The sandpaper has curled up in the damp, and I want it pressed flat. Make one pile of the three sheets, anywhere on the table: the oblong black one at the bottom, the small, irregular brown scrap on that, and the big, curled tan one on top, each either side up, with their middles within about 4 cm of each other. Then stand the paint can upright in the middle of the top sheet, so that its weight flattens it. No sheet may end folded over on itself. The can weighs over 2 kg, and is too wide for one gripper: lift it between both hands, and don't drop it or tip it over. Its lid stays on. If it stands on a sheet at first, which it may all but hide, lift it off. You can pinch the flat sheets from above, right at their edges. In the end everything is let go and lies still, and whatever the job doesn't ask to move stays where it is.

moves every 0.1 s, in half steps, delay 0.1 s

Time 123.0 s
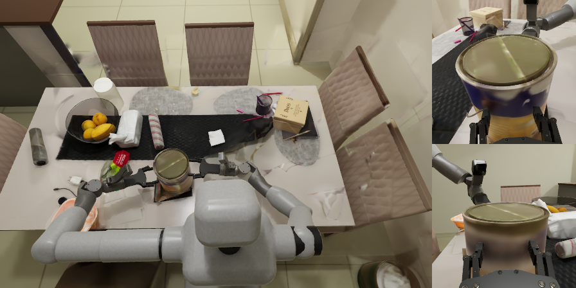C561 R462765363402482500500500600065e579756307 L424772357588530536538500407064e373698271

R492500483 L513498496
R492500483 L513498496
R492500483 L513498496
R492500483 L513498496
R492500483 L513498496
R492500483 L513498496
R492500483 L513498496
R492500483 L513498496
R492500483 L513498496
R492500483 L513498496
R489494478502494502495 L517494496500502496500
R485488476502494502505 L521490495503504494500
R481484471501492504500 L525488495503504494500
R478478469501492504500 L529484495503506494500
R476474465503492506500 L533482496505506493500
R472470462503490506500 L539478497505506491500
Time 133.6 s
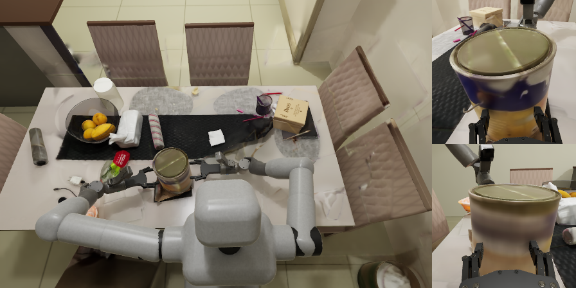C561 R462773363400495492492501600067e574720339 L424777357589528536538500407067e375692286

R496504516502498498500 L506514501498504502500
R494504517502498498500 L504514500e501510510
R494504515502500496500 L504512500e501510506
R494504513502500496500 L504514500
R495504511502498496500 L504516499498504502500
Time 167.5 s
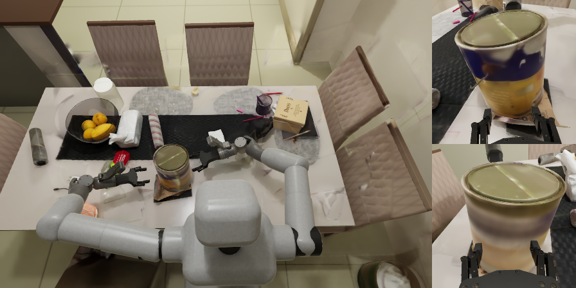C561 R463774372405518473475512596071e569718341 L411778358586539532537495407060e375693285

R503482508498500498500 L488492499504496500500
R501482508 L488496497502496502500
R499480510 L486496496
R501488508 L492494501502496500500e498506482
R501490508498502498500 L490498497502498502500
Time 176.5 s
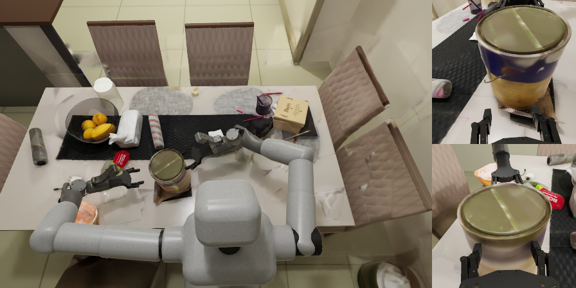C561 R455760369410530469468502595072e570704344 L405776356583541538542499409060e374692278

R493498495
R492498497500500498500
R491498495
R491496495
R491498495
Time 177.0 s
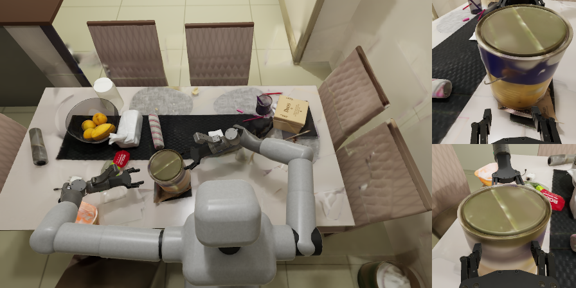C561 R454760368410531469468501595072e569703344 L405776356583541538542499409060e374692278

R491498495500500498500
R493498495
R495500495
R496502498
hold
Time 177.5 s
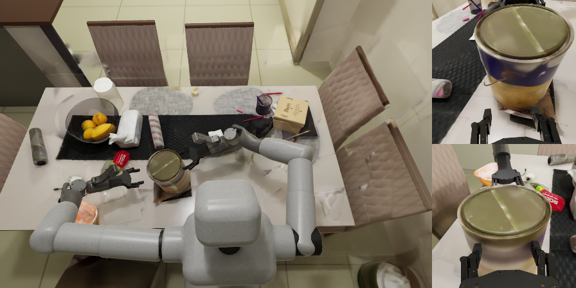C561 R453759368410531469468501595072e569702344 L405776356583541538542499409060e374692278

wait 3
R500502496500502500500
R501502494500504500500
R503502490500506498500
R503502490500508498500
R503502490498508500500
R505502491498508500500
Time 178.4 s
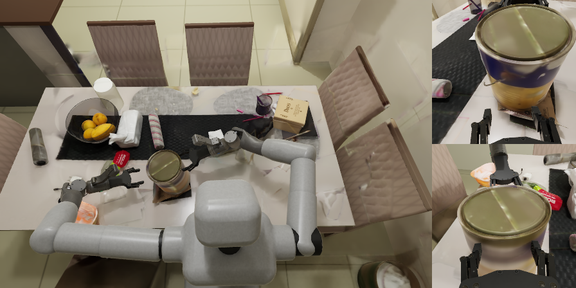C561 R453759366409531474473501596072e572701344 L405776356583541538542499409060e374692278

R505502491500506500500
R503500490500506500500
R503500492500506500500
R503500492500506500500
R502502496
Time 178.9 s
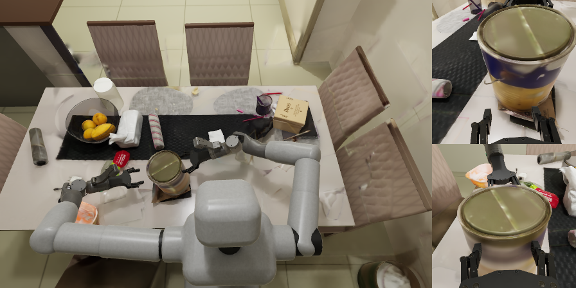C561 R453759364407531479478501598072e575700343 L405776356583541538542499409060e374692278

R502500498
hold
hold
L499502496496496500472
L499502492494492499472
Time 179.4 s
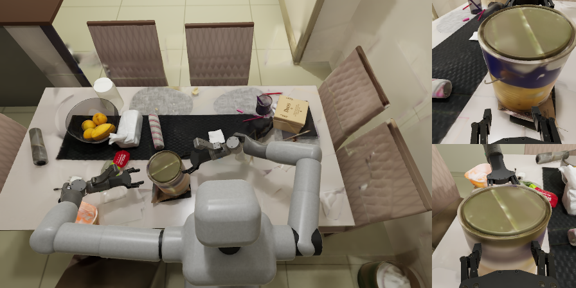C561 R454759364407531480479501598072e576700343 L405776356583541538543499410055e374691278

L498504484486486500481
L497506477478480499500
L497510471474478499500
L498510468472476499500
L496510467470474498500
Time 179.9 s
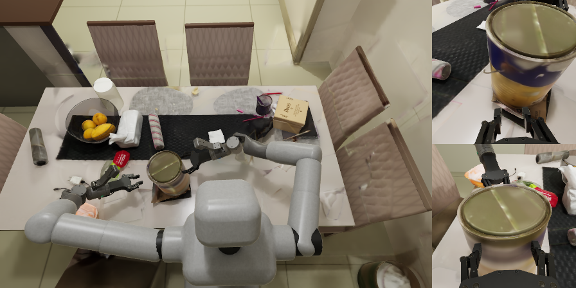C561 R454759364407531480479501598072e576700343 L404778351576547545558483421032e377678283

L496510467470474498500
L498510468470474498500e513462490
L498510469472474499500e510466481
L497506473474474499500
L495506471472474499500
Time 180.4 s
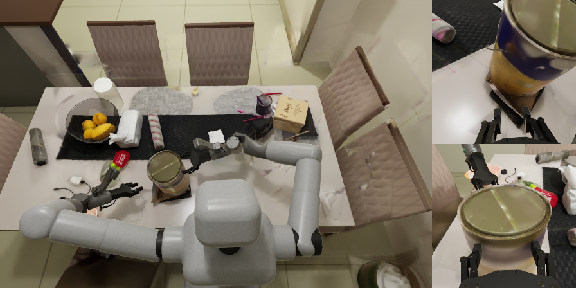C561 R454759364407531480479501598072e576700343 L403780344567556549573465441032e380669283

L496508469470474498500
L498508469472474499500e511472477
L504512468472474499500e508478469
L511512473474472497500
L519520474474472497500
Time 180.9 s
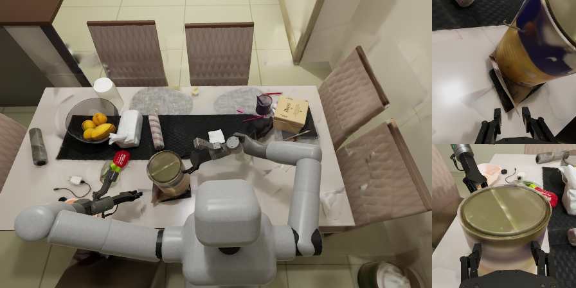C561 R454759364407531480479501598072e576700343 L403783337556568548583453470032e383662280

L528528469472474499500
L533530474474478497500e495502475
L531526480480484498500e488512466
L525516493488488497500
L518514500492494499500
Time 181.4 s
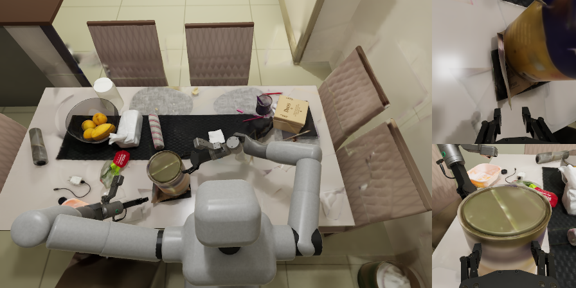C561 R454759364407531480479501598072e576700343 L409789331548576544585448497032e383661277

L514516502
L512514503498498500500e487522476
L510514499496496500500e485524472
L509510505
L507510505
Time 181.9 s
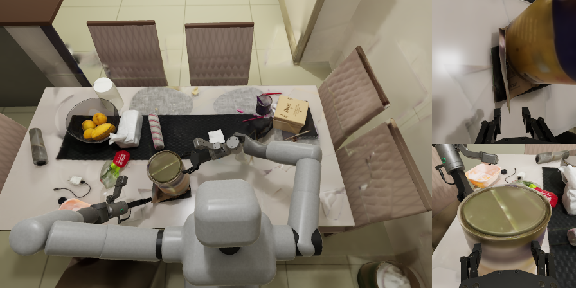C561 R454759364407531480479501598072e576700343 L412793332547577543585448501032e381665274

L507512505
L503508504
L502504500e496510487
L499504496e496508487
hold
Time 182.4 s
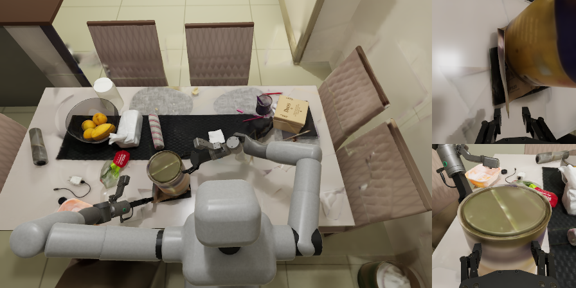C561 R454759364407531480479501598072e576700343 L413795333547577543585448501032e380668272

hold
hold
hold
L500508502
L500514504
L505518507
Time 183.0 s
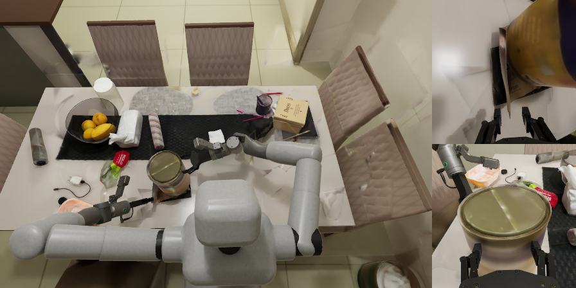C561 R454759364407531480479501598072e576700343 L413796333547578543585448502032e379669272

L507520507
L507518507
L507516505
L507514505
L509512505
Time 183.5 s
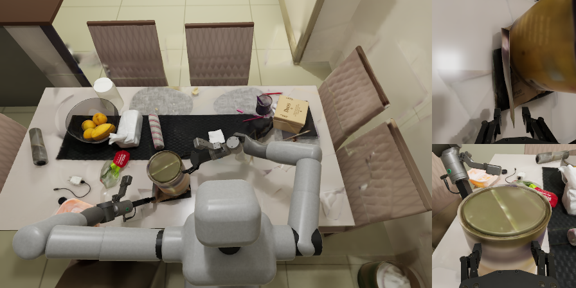C561 R454759364407531480479501598072e576700343 L415800335546578543585448502032e377674272

L507510505e493520491
L506508503500500498468e495518489
L503504506500500498468
L501502504500500500480
hold
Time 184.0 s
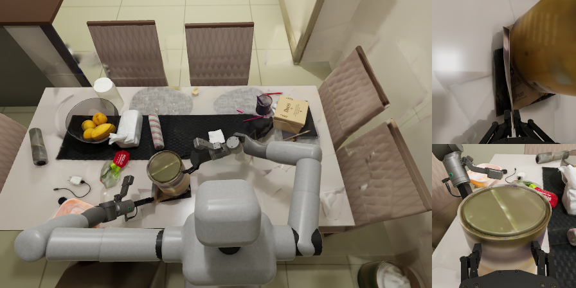C561 R454759364407531480479501598072e576700343 L415802335547578542585448502004e376678271

L504498502
L504498502
L504498502
L504498502
L504498500
L504498500
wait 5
R500500496500502500500
R501500494500504500500
R503502492500506498500
R503502490498506498500
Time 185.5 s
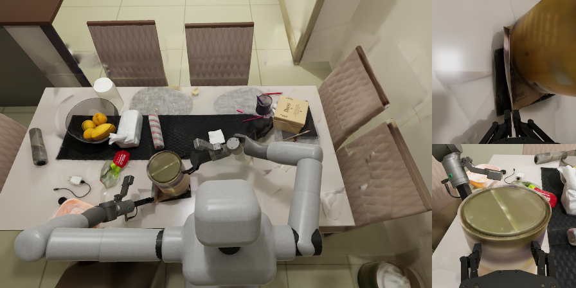C561 R454759363407531482481501598072e577700343 L415802335546578542585448502004e376678271

R503502490498508500500
R503502490500508500500
R503504488500508500500
R503504488500508498500
R503504488500508498500
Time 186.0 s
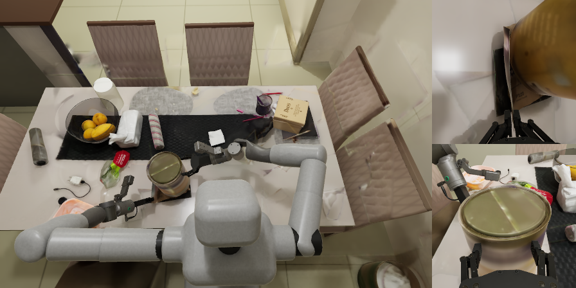C561 R454759361406531488488501599073e580699342 L415802335546578542585448502004e376678271

R505504491500508500500
R505504491498508500500
R503504492498506498500
R503504492500506498500
R503504492500506500500
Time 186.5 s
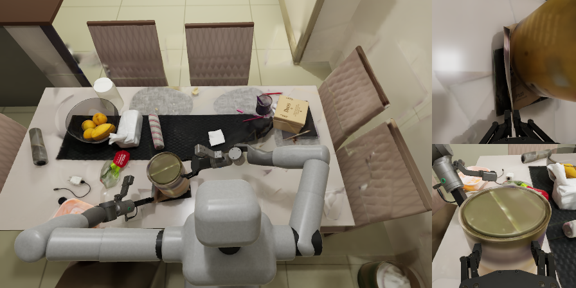C561 R454759359405531495495501600073e583698341 L415802335546578542585448502004e376678271

R503506494
R502506496
R504506499
R504506499
R502504498
R502504498
R502504498
R502504500
hold
R500502498502498498500
R500502496
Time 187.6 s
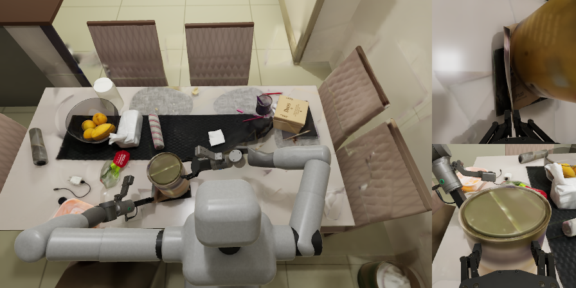C561 R454759358405531497497501600073e584698341 L415802335546578542585448502004e376678271

R501502494504498499500
R501502492506496499500
R501502492506494501500
R499502494506492503500
R496500498504492500500
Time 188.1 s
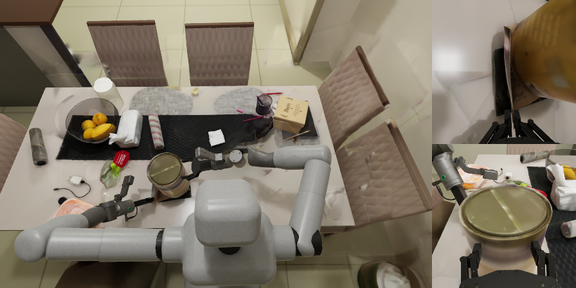C561 R455759358405531496494497600073e584698341 L415802335546578542585448502004e376678271

R496500501502492500500
R494500503500490500500
R493500505500490500500
R491498505500492500500
R491496505500494502500
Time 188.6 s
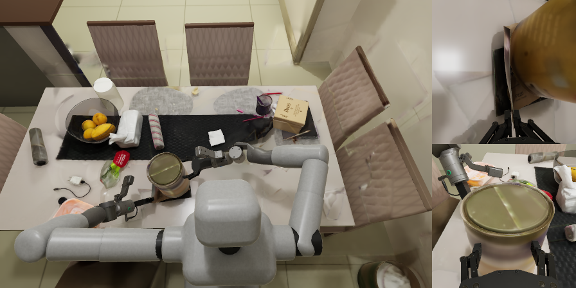C561 R455760359406532489487496599073e581698342 L415802335546578542585448502004e376678271

R491494505502494502500
R491494505502492502500
R491494505500492502500
R489494505500494502500
R489494505500494502500
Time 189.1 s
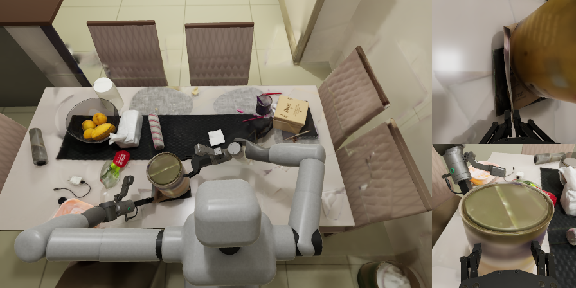C561 R455761360407532484481496598073e579699342 L415802335546578542585448502004e376678271

R490494503502494502500
R490494503502494502500
R492494503
R492494503
R492494499
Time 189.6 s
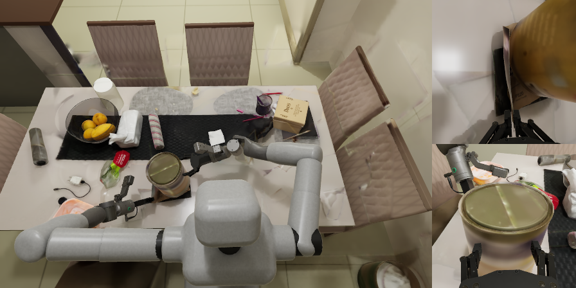C561 R454761362407532480478495597073e577700343 L416802335546578542585448502004e376678271

R494494497
R494494497
R494494497
R494494497
R494494497
R494494497
R494494497
R494494497
R494494497
R494494497
R494494497
R495494495
R495494493500504502500
R495494491500506502500
R496496487500506500500
R498496488500504500500
